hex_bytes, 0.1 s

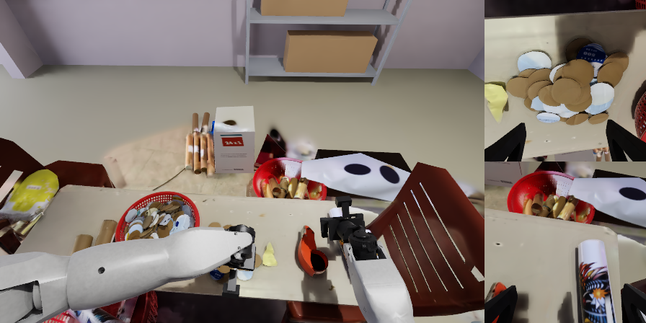R 332 740 428, 5 63 77, 99 -13 4, 89. L -21 729 281, -10 98 19, -99 -12 9, 67. Base. Camera 880, 1 73 69, 100 -1 0

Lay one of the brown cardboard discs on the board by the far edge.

80080080080080080001F8008008008008008003C6840801800
